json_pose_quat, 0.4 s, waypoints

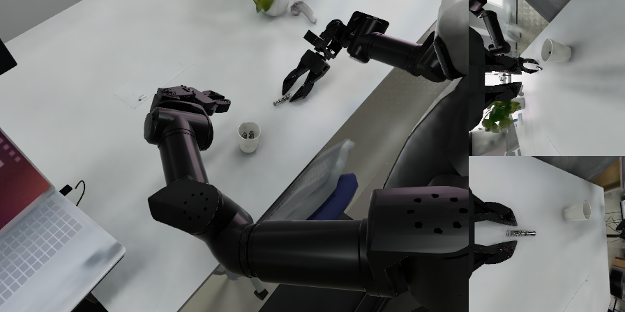R 498 -277 10, 17 68 -71, 97 -25 0, 34. L 559 -23 165, 2 -80 -59, 100 2 0, 16. Camera 100 469 936, 35 -41 -85, -76 -65 0
{"right": {"position": [0.498, -0.277, 0.010], "rotation": [0.235, -0.730, -0.567, -0.301], "gripper": 0.034}, "left": {"position": [0.559, -0.023, 0.165], "rotation": [0.324, 0.624, 0.638, -0.314], "gripper": 0.016}}

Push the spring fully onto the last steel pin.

{"right": {"position": [0.498, -0.280, 0.011], "rotation": [0.234, -0.731, -0.564, -0.304], "gripper": 0.000}, "left": {"gripper": 0.014}}
